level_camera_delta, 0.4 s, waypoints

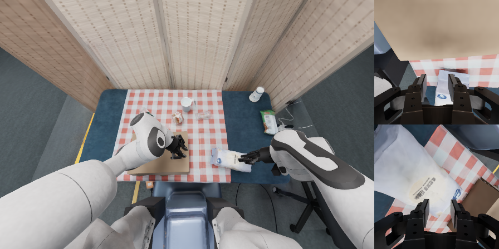R 297 701 110, -58 81 1, -71 -50 -51, 30. L -21 691 141, 51 84 -20, 18 13 98, 30. Camera 873, -1 91 40, 100 1 0

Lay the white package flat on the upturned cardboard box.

R556500486517474496501 L562503508499501503500
